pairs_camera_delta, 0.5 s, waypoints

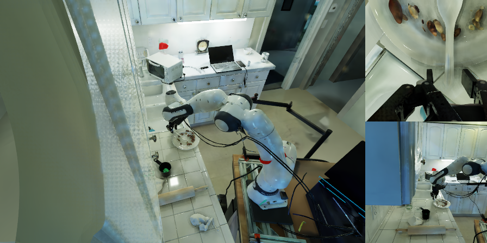R -68 66 1339, 2 73 68, -57 57 -59, 40. Camera 1012, 0 -72 -69

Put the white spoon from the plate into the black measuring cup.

position x=-5 y=+7 z=+11 rotation rx=+0.6 ry=-0.8 rz=+0.7 grip=-1
